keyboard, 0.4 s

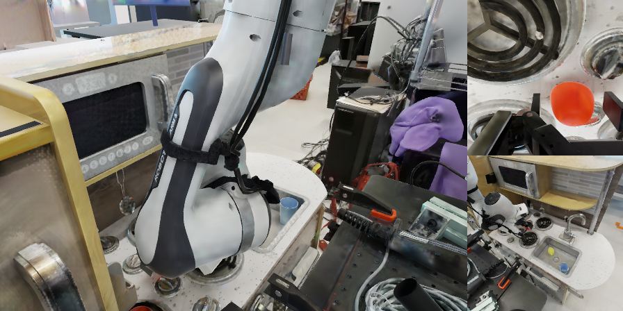R -143 500 479, -36 91 20, -49 0 -87, 66. Camera 524, 0 48 88, 100 0 0

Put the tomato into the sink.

> x53
